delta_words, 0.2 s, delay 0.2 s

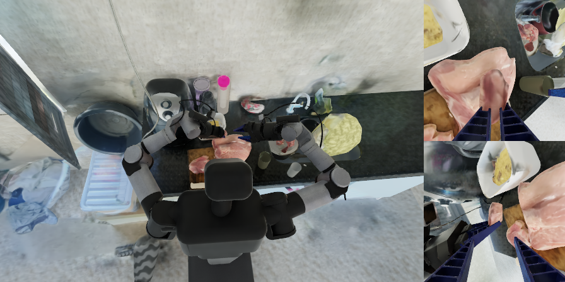R 127 983 624, -78 53 35, 48 85 -21, 55. L 55 1032 636, 59 76 28, 81 -53 -26, 12. Camera 1222, 0 86 51, 100 1 0

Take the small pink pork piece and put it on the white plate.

R left 11 down 10 away 5 tipaway 0 L right 0 tipaway 0 close 12
